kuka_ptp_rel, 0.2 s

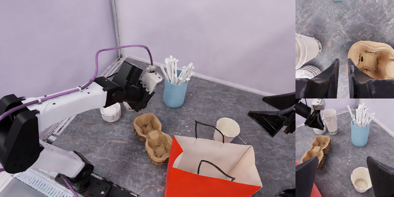R joints 0 68 54 12 -66 3, 313 -148 336, 40 92 -1, 91 -40 -8, 85. L joints -15 72 50 -23 3 16, 326 215 153, 67 -25 -70, -47 -87 -15, 15. Camera -119 -2 733, 61 27 -74, 41 -91 0

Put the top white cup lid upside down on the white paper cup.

R: PTP_REL {A1 1.90, A2 6.87, A3 -0.05, A4 17.21, A5 2.36, A6 8.75}
R: GRIP(85.8)
L: PTP_REL {A1 4.86, A2 -3.36, A3 -4.90, A4 2.16, A5 2.13, A6 2.26}
L: GRIP(13.8)
